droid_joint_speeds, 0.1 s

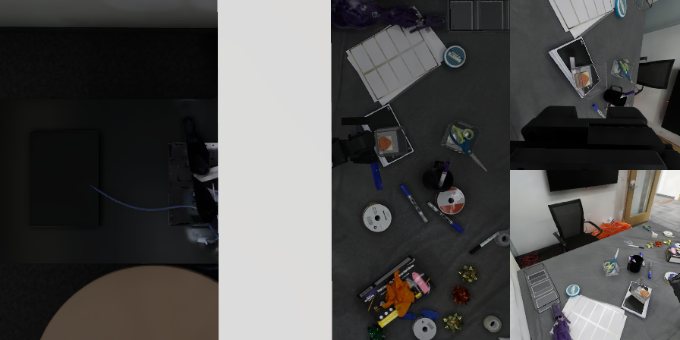R joints 22 88 59 -20 11 -71, 393 78 175, 67 5 -74, 74 -4 67, 12. Camera 4 51 2004, 0 0 -100, 100 -1 0

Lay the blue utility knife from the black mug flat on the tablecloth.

[0.11, 0.22, -0.76, 0.89, 0.12, -0.05, 1.00]
